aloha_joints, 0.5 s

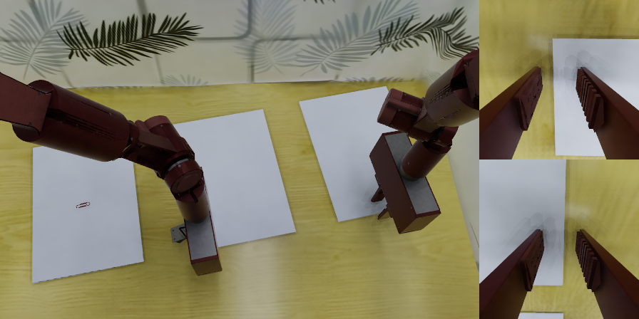R joints -128 -102 -93 121 -147 -26 -126, 392 -311 29, -1 4 -100, -99 -17 0, 30. L joints 157 -106 -116 -91 38 -26 21, 332 36 29, 0 -4 -100, 99 16 0, 30. Camera 62 -17 893, 46 -2 -89, -4 -100 0
[2.737, -1.851, -2.024, -1.582, 0.657, -0.462, 0.371, 0.33, -2.226, -1.774, -1.629, 2.105, -2.561, -0.449, -2.198, 0.32]

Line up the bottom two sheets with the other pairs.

[2.675, -1.809, -2.072, -1.605, 0.651, -0.521, 0.387, 0.32, -2.133, -1.796, -1.636, 2.125, -2.584, -0.524, -2.173, 0.32]
